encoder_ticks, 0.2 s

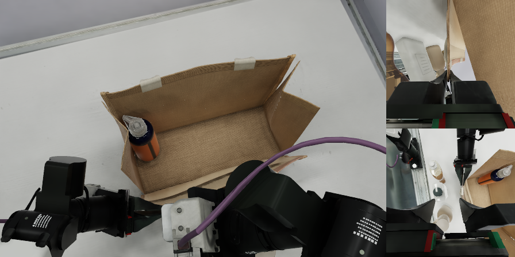R joints 48 76 73 -43 -25 -24, 187 -12 241, 10 75 -66, 99 -15 -1, 70. L joints -22 93 57 -31 42 -96, 263 48 132, 0 -73 -68, 91 -28 31, 3. Camera 163 4 818, 33 -8 -94, -25 -97 -1
2592,2911,2876,1556,1767,1779,70,1802,3111,2692,1698,2530,957,3

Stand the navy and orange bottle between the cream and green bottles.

2569,2949,2911,1569,1840,1849,63,1805,3139,2688,1699,2484,944,1
